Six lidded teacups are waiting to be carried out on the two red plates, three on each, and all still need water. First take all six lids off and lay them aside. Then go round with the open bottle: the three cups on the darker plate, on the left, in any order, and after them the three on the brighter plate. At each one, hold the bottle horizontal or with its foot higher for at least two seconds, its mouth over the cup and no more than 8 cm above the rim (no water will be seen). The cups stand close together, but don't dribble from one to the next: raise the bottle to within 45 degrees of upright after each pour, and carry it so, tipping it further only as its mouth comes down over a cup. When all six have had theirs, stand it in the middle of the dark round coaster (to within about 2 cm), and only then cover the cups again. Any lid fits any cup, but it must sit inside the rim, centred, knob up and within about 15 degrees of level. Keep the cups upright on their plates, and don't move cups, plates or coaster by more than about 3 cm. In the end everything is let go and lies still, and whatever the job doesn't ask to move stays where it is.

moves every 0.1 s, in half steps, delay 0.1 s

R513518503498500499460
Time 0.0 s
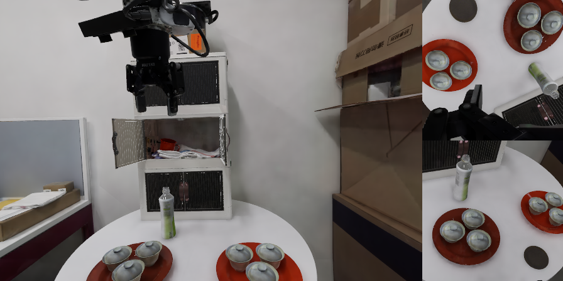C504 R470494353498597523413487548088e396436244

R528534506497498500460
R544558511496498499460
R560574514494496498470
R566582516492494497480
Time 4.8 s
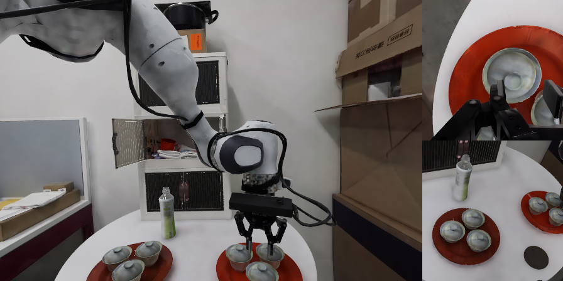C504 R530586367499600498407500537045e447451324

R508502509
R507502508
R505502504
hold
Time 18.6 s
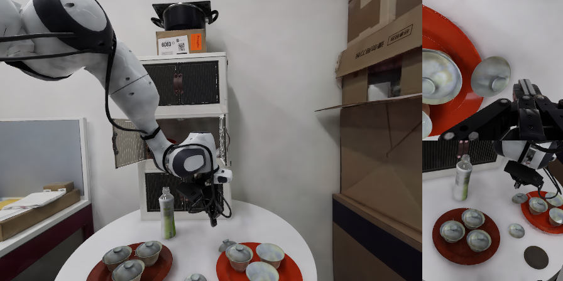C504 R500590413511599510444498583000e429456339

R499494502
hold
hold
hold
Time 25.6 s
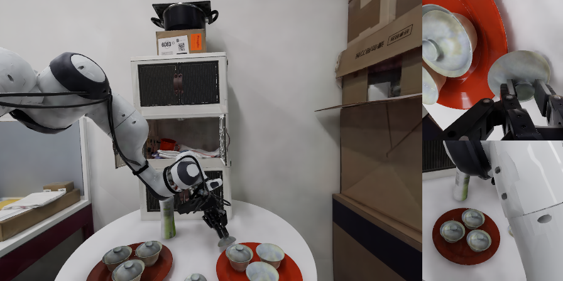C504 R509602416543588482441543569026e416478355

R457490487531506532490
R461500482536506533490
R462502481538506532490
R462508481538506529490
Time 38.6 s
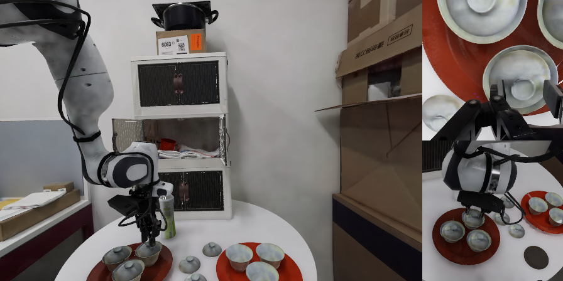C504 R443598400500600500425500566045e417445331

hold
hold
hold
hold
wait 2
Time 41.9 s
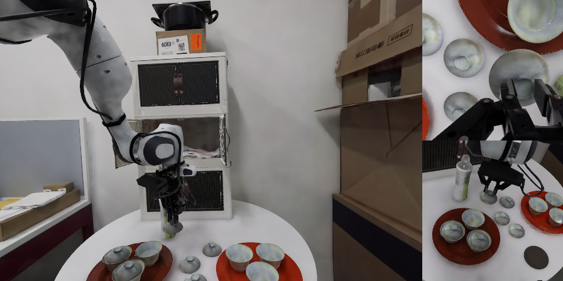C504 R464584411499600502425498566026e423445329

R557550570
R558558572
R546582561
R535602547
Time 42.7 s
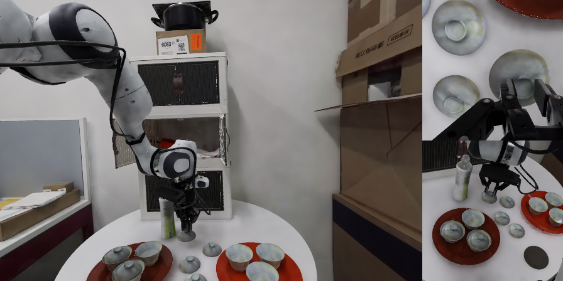C504 R473601421498600498425500566026e429460343

R509556517
R509534517504498498520
R509522517504500498520
R509516517504500498520
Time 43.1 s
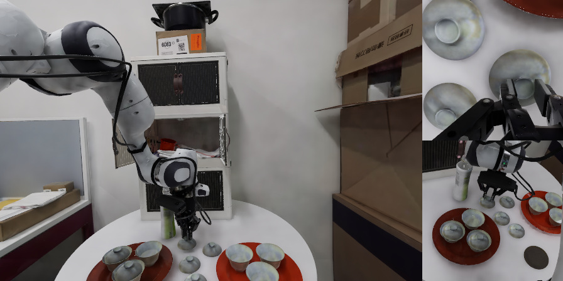C504 R473607421499600498424500565029e430465346

R509516515502500497512
R507496513
R506476512
R498434503
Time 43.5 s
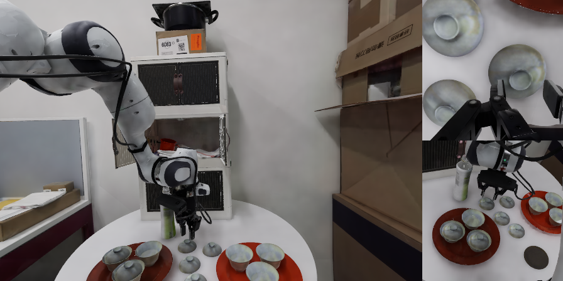C504 R473606422499600499424500566045e430464345

R489398491502500497500
R467400464501500496500
R443416436499500494500
R431442419498500493500
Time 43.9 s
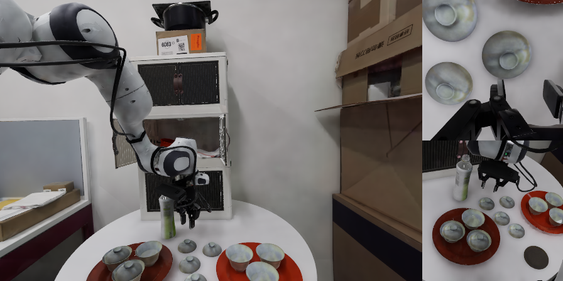C504 R473595424499600503424497565045e428458341

R422468412499500492500
R423484413503502490500
R422492414504502488500
R421494419504504488500
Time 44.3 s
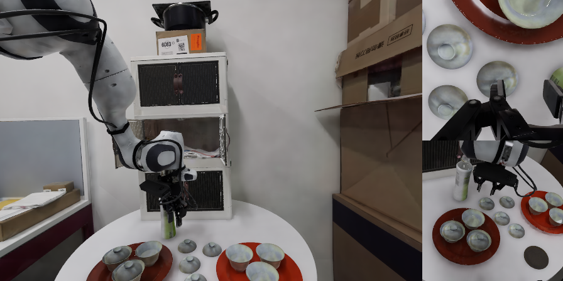C504 R461590415500600504423497564045e422448334

R419492425505504486500
R417490431507504488500
R415490437507504488500
R414488441507502491500
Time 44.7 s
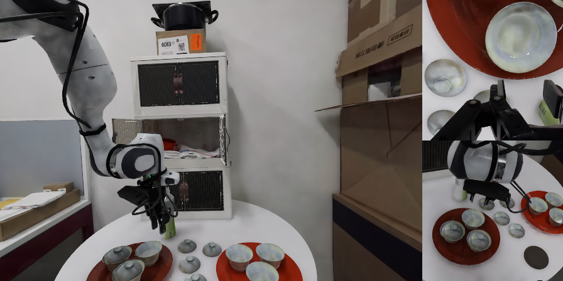C504 R449591406504600507423499564045e417443328

R413488446507502491500
R414488451507504491500
R413488456509504492500
R414490461509504492500
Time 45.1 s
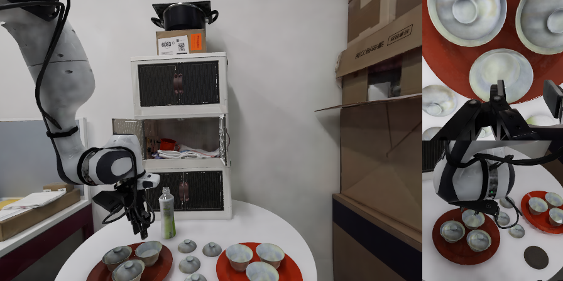C504 R435590400508599510423500564045e410439324

R439490471508504493500
R452502478506504495500
R462510483506504495500
R470516487505502496500
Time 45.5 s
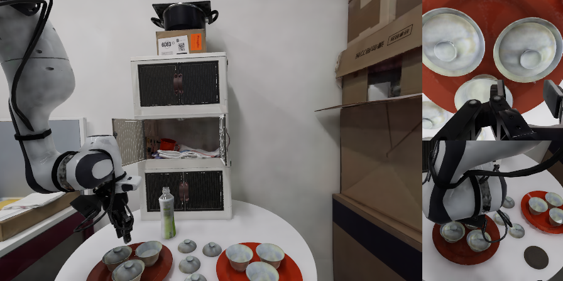C504 R424590396510599512423500564045e405438321

R473520489504502495500
R478522493504502495500
R485518496504502495500
R494520501504504495500
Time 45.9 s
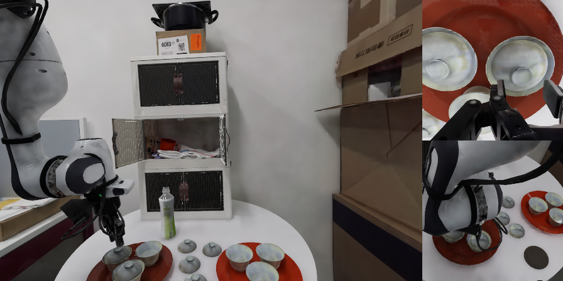C504 R420592394511599513423500564045e403438321

R500522503504504495500
R505524504
R502526504
R501526506
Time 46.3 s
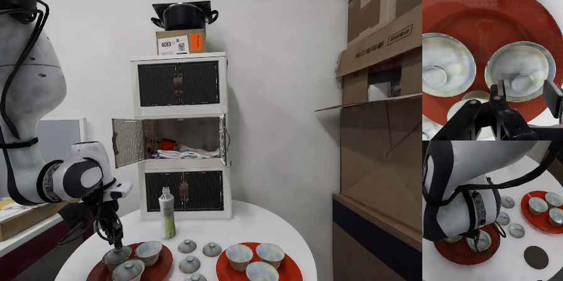C504 R419595393512598514424500564045e401439323

R498520506
R499514507
R501510508
R503508510
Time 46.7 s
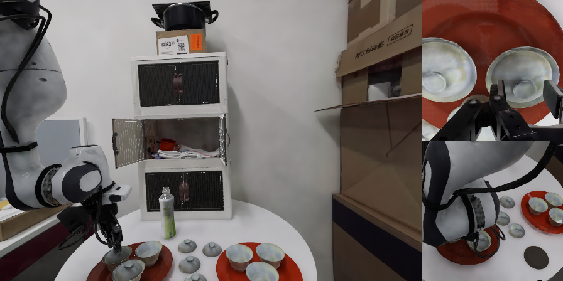C504 R419597393512598514423501564045e400441325

R501506511
R501506508
R501506508
R501504506
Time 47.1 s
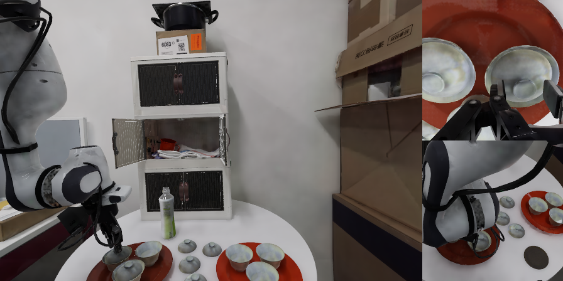C504 R419597393513598515424500566045e400441326

R500502503
hold
hold
hold
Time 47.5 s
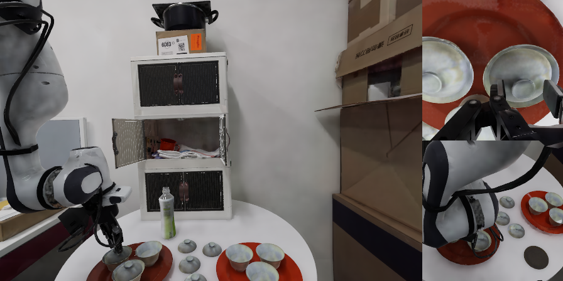C504 R419598394513598515424500566045e400442327

hold
R500498500499500502460
R500498500499500502460
R500498500500500500460
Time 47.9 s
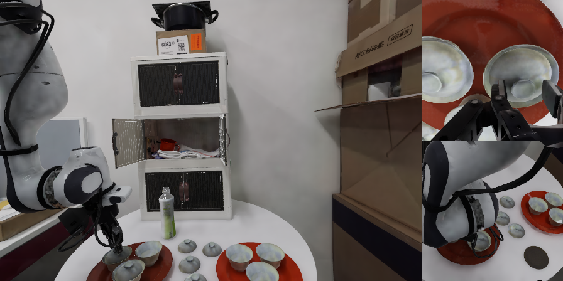C504 R419598394513598515425500566038e400442327

R500498497500498500467
R500498497500498500475
R500498497500498500475
R500472497500498500475
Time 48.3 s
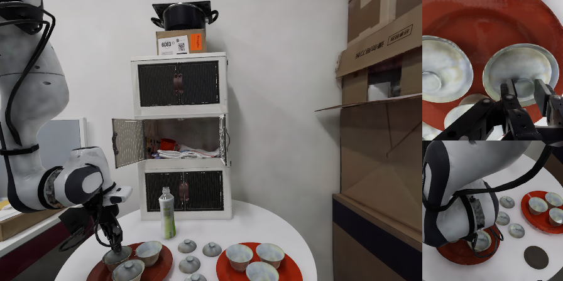C504 R419598394513598515424500565026e400441326

R500448497
R479438514
R455434526
R435440535
R425460545
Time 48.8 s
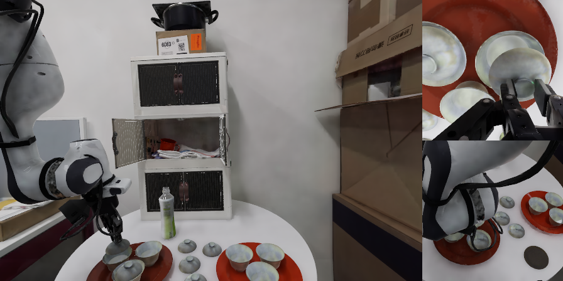C504 R417591398513598517423499564026e399439322

R424476553
R428490558496504499490
R447498545496504499490
R448516548494504498490
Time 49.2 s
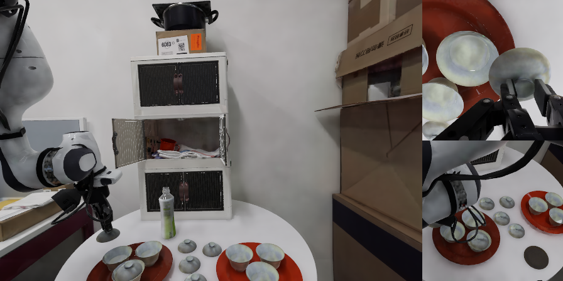C504 R406586405512598517423498564026e396438320

R444532550494504498490
R434542555494504498490
R447538545496504499490
R459560534
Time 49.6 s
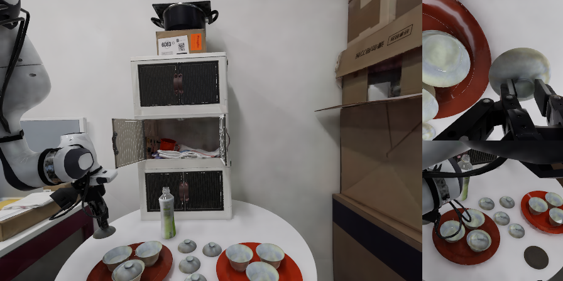C504 R398588412512598517423499564026e392442324

R472580524496504499490
R477596520
R485580519
R491578518
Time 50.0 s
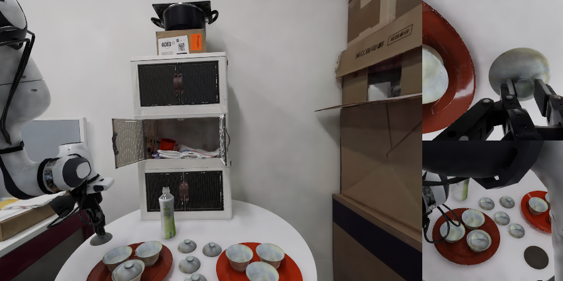C504 R394597415513598514423501564026e387448331

R495576516
R495558509
R496544505
R496526505502504501520
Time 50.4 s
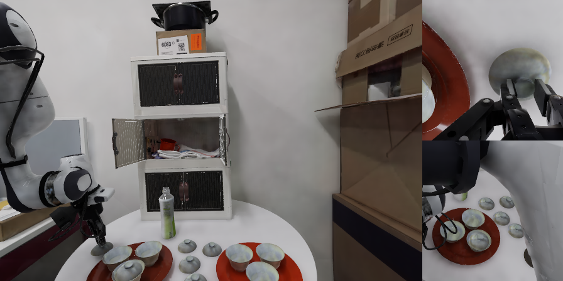C504 R393606415514598514423501564026e385454337

R495514506502504501520
R495506506503504502520
R494504505503504502512
R495482504
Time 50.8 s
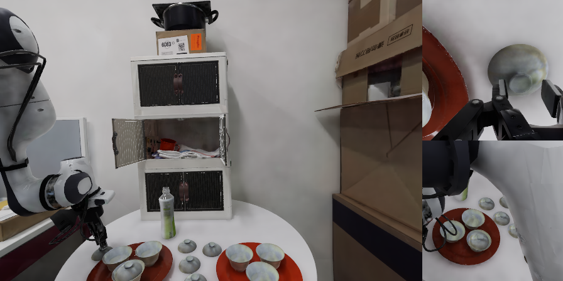C504 R393608416514598514423501564044e385456338

R494460501
R508418486498502503500
R523382470
R544390443492500504500
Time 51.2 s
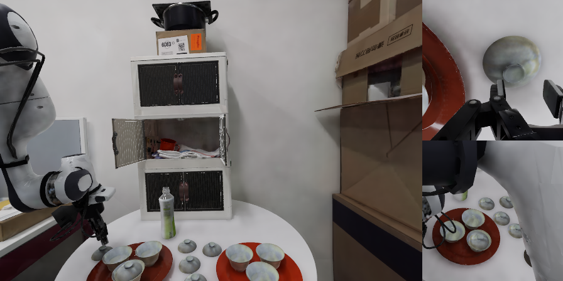C504 R394604418513598516424499565045e386453336

R555410419488498506500
R565436403487496507500
R549462417488496506500
R554476418488494506500
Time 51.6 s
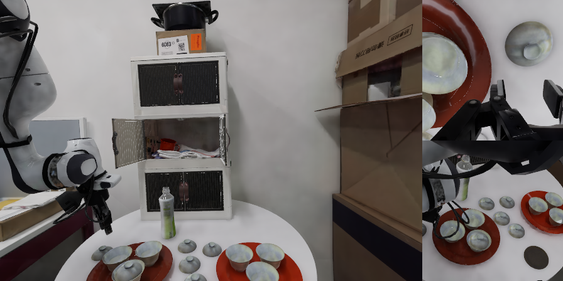C504 R402592412511598514426499567045e392444327

R554486418488494506500
R562490414488494506500
R546490427489496507500
R545488429491496508500
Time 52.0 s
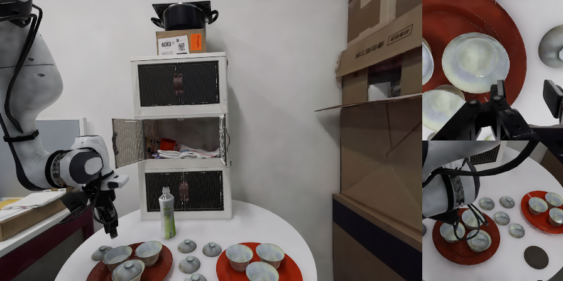C504 R411591403510599510425501566045e398440324

R545486426493496509500
R552488419491496511500
R540488432493496509500
R541486431493496509500
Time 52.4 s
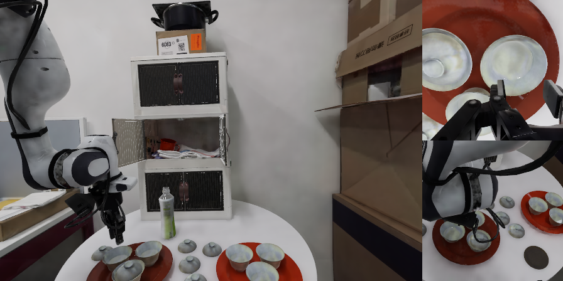C504 R419591395508599507425501566045e403438321

R542486429491496511500
R547488423491498511500
R537488435493498509500
R531498440493498509500
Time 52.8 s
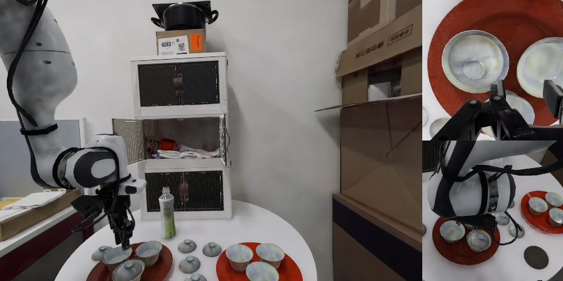C504 R429591386505600504425501566045e408436318

R522508449493496509500
R518514451494496508500
R516516457494496508500
R513516464495498506500
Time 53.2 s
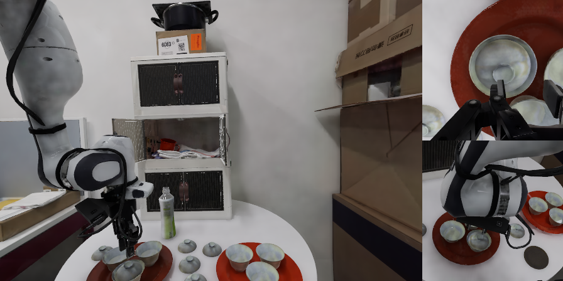C504 R434592380503600501425501566045e411435317

R508514473496498505500
R502516481
R497520488
R497522490
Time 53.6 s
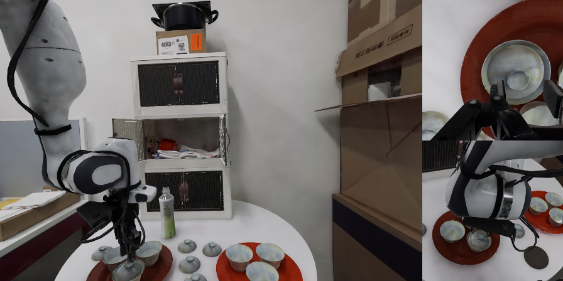C504 R436594377501600500425501566045e413436317

R498524493
R501526496
R503522500
R504516501
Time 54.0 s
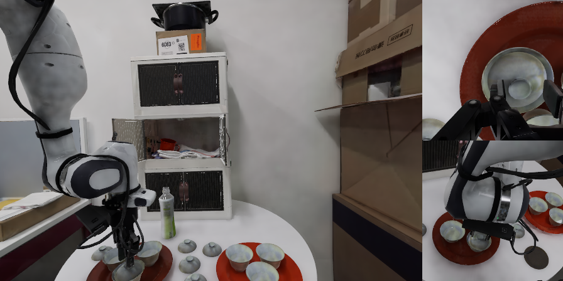C504 R435596376500600499425501566045e413437319

R503510502
R502506504
R502504504
R502504504
